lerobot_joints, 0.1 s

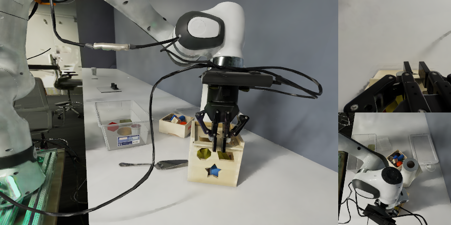R joints -16 15 -13 -107 -15 121 -77, 514 -343 135, -14 -23 -96, -84 55 -1, 18. Camera 217 -640 351, 43 85 -31, 90 -44 4
{"j1.pos": -15.9, "j2.pos": 14.6, "j3.pos": -13.3, "j4.pos": -107.2, "j5.pos": -14.7, "j6.pos": 121.2, "j7.pos": -77.0, "grip.pos": 21}

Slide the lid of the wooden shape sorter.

{"j1.pos": -15.1, "j2.pos": 15.3, "j3.pos": -12.8, "j4.pos": -105.3, "j5.pos": -14.5, "j6.pos": 118.8, "j7.pos": -76.0, "grip.pos": 21}
